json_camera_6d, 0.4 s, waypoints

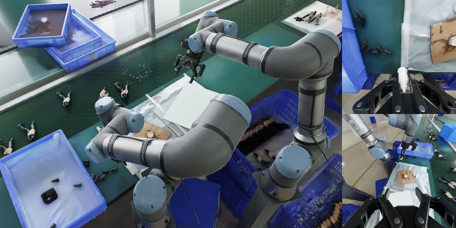R 57 -162 1236, -40 90 15, -83 -43 37, 80. L -191 206 1153, 17 78 60, 76 -49 42, 28. Camera 1096, 0 -65 -76
{"right": {"position": [0.057, -0.162, 1.236], "rotation": [-0.399, -0.022, -0.917, -0.826, -0.426, 0.370], "gripper": 0.080}, "left": {"position": [-0.191, 0.206, 1.153], "rotation": [-0.628, -0.386, 0.675, 0.759, -0.494, 0.424], "gripper": 0.028}}

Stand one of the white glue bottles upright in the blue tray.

{"right": {"position": [0.056, -0.162, 1.236], "rotation": [-0.400, -0.022, -0.916, -0.826, -0.426, 0.370], "gripper": 0.080}, "left": {"position": [-0.347, 0.152, 1.144], "rotation": [-0.757, -0.287, 0.588, 0.622, -0.594, 0.511], "gripper": 0.000}}
